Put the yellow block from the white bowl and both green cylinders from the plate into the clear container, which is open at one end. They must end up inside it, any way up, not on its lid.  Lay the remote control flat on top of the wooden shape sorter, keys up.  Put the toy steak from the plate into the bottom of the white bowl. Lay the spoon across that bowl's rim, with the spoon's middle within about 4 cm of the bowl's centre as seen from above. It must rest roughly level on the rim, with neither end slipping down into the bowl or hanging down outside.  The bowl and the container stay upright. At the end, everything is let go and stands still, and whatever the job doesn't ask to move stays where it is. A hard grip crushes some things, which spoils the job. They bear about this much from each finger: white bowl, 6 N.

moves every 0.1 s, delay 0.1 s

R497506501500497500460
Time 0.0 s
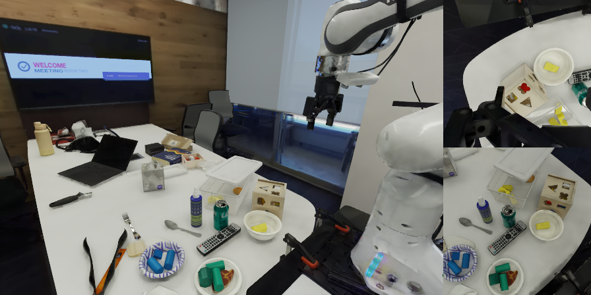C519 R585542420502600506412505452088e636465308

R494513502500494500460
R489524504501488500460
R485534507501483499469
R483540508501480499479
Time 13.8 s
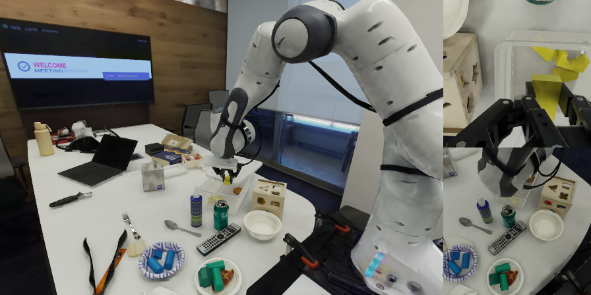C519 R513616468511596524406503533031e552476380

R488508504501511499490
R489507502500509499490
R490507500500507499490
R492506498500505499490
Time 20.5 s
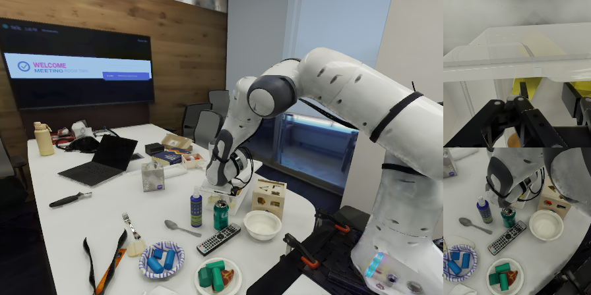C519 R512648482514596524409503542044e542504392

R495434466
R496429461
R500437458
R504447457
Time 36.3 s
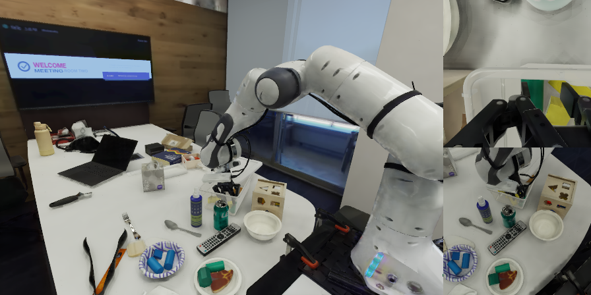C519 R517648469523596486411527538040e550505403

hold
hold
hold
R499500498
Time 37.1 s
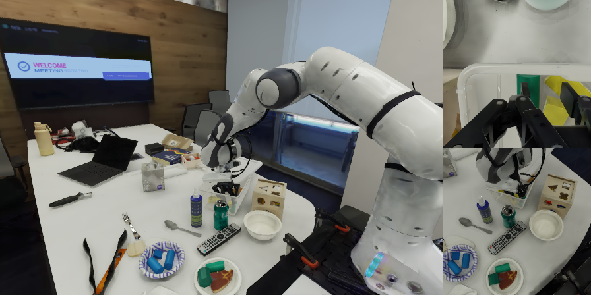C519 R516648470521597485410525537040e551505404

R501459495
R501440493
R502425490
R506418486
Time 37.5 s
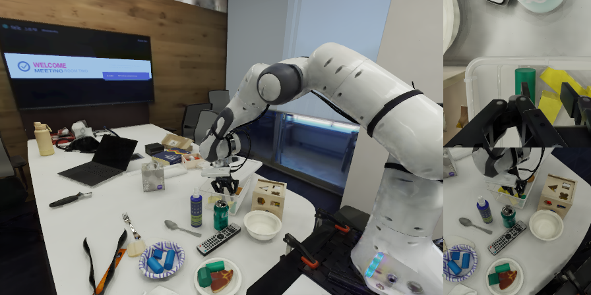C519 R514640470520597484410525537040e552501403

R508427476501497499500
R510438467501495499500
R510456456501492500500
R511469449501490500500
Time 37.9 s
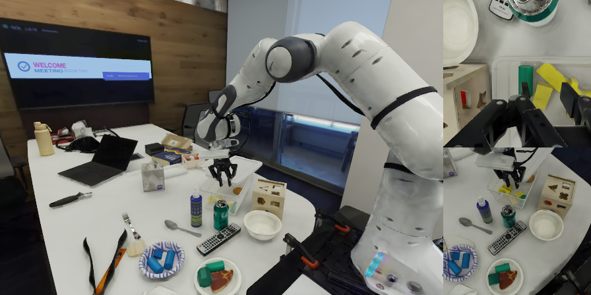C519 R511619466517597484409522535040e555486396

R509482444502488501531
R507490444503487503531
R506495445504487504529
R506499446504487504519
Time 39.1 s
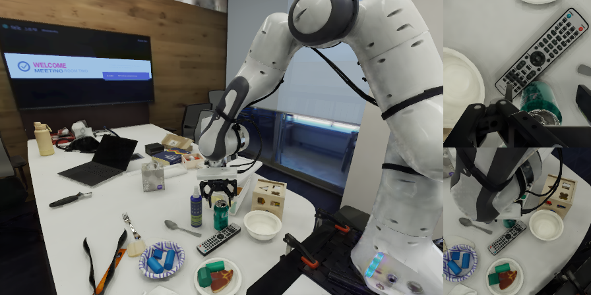C519 R505624423510599490401510503072e558471380

R503510453505486505500
R504511454505486505500
R504511456505486505500
R503513456505486505500
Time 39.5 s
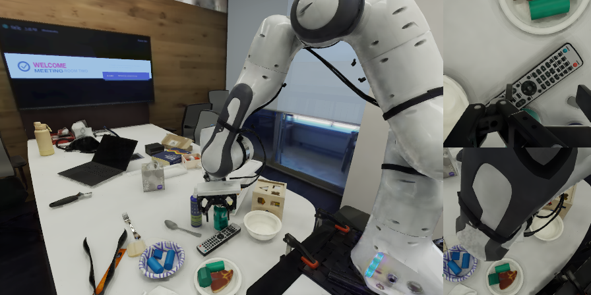C519 R503629409506600493401506491072e556471377

R503514458505487504500
R503514463504488504500
R503513469504490503500
R503511476504491503500
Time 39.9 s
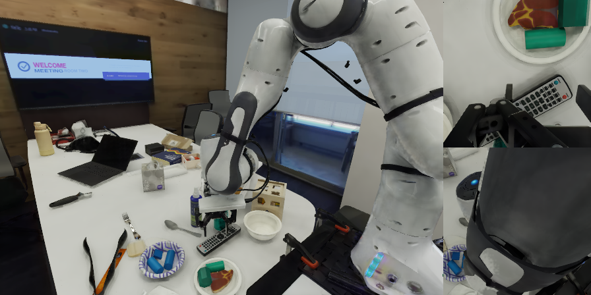C519 R502633398504600496402503482072e554472374

R503508481504493503500
R504507484503494502500
R504505486503494502500
R504504487503495502500
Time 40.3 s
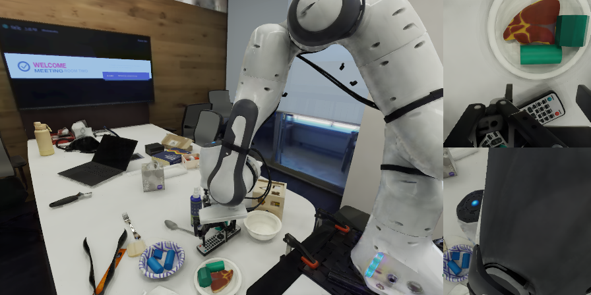C519 R501636393503600497403502476072e551474371

R505503488503495502500
R505503488503496502500
R505503488503496502500
R505502490503496502500
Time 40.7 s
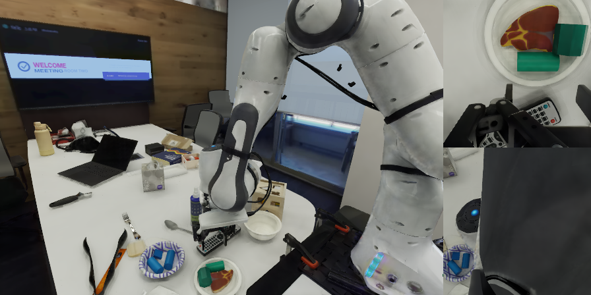C519 R500638390502600498404501473072e550474370

R506500492502497502500
R506499495502498502500
R506498496502498502500
R506498497502498502500
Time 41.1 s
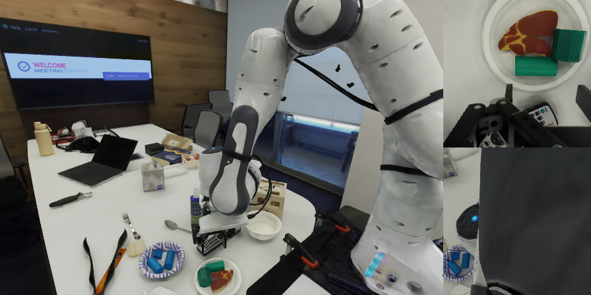C519 R500638389501600498404501472072e549475370

R507498497502498501500
R507498497
R505497498
R502496499
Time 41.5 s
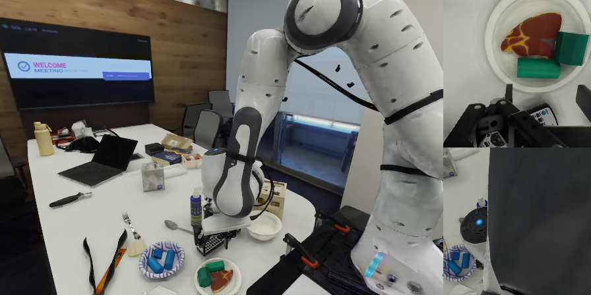C519 R502639388501600499405500470072e549475370

R501496500
R500495501
R500496501
R500497501
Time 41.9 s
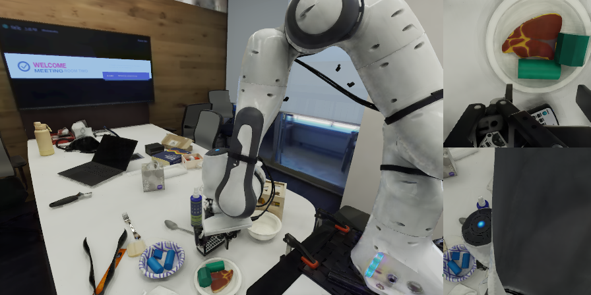C519 R502638388500600500404500470072e549474369

hold
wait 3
R500516499500501500500
R499531499
R498533499
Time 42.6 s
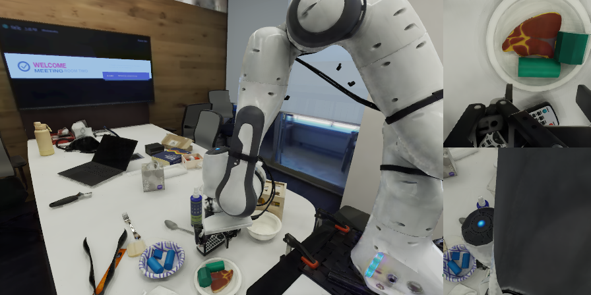C519 R502638388500600500404500471072e549475369

R495541500
R491544501
R489543501
R489540501
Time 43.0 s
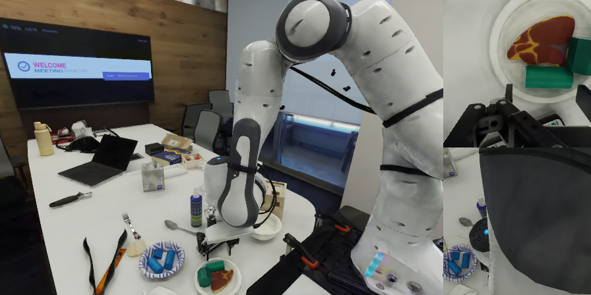C519 R504647388502600500404502471072e545481370

R489531500
R489522500
R489515500
R490513500
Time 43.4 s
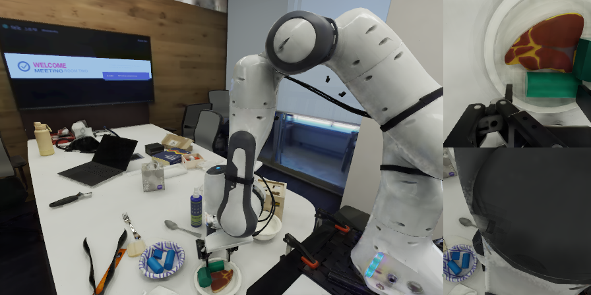C519 R504652388501600501404501471072e542485371

R491513500
R493512500
R496512500
R498512501
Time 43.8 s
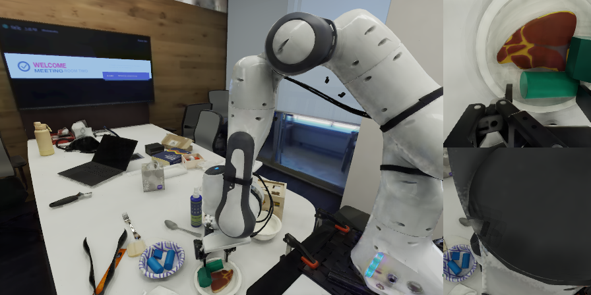C519 R501652388500600501404500470072e541486371

R501511501499502500460
R502510501499502499460
R504510501499501499460
R506510501499501499460
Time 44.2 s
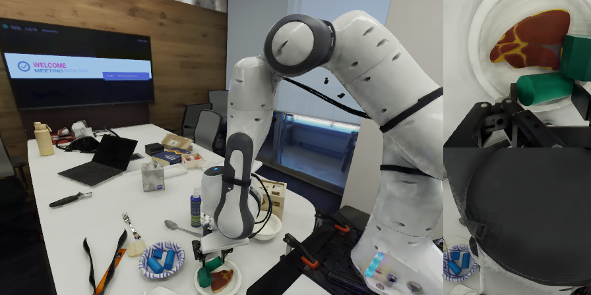C519 R500652388499600501404499471063e541487371

R506510501499501499460
R506510501499501499460
R506510501
R506510501
R506510501
R506510501
R505504502
R505497504
R505485507
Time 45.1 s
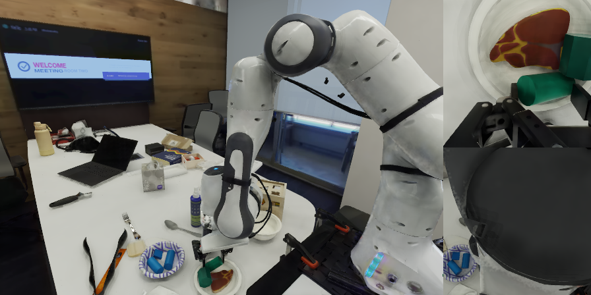C519 R500652388499600501404499471061e541486371

R504474510499501498460
R505470510499501498460
R507469509499500498460
R509476505499500498460
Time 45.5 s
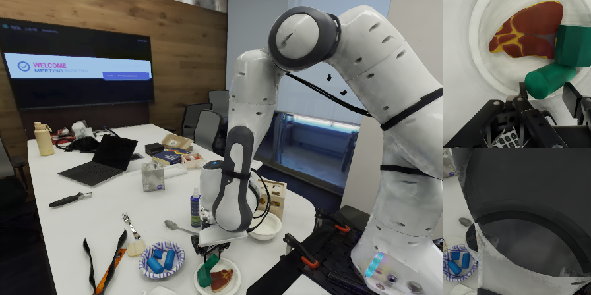C519 R498647391498600502404499472037e543483371

R510482501498499498463
R500500500500500500471
R500500500500500500479
R500500500500500500489
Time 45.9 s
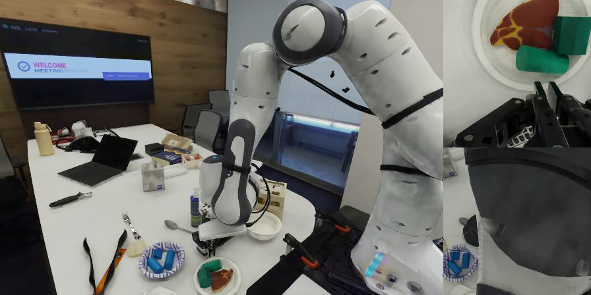C519 R498645391498600502404499473007e545481371

hold
hold
hold
R501499497499500499540
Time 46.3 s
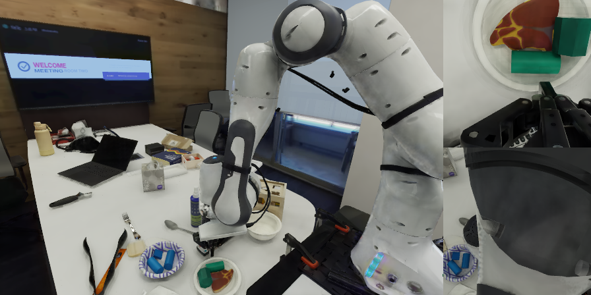C519 R498645391498600502404499473000e545481371

R504498494498500498540
R506498490498500498540
R509499487498500498540
R510502487498501498540
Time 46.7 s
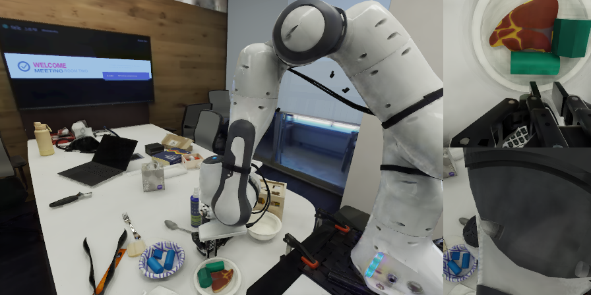C519 R498645391498600501404499472027e545481371

R511504488499501498540
R509510491499501499531
R507515494499501499521
R505519496499501500512
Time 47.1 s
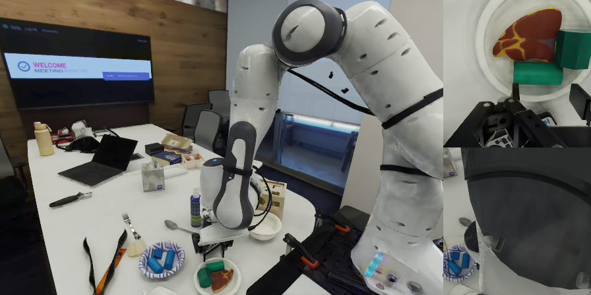C519 R500647388500600500404500472064e544482371

R502522498
R499522499
R497522499
R496515500
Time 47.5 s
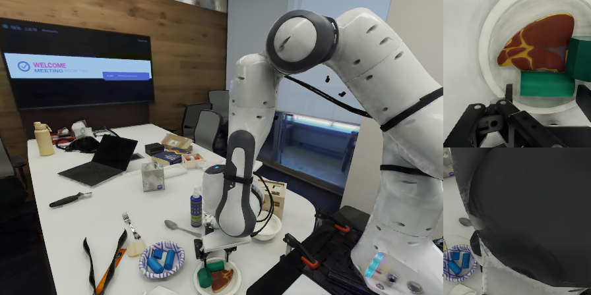C519 R502652387501600500404501472072e542486371

R495510500
R496505500
R496502500
R497501500
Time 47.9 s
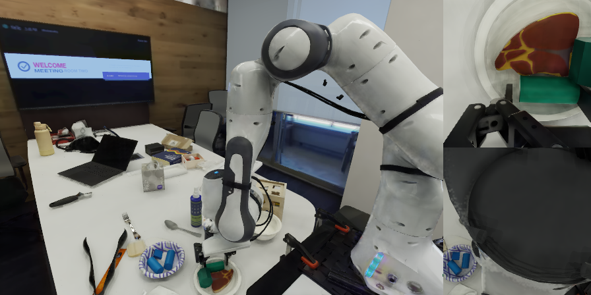C519 R502655387501600500404501472072e540489372

R497500500
R498501500
hold
R500501501500500500460
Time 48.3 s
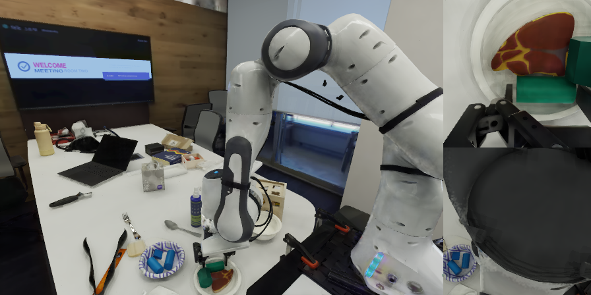C519 R501655387500600500404500474072e540489372

R500501501500499500460
R500500500500499500460
R500500500500499500460
R500500500500499500460
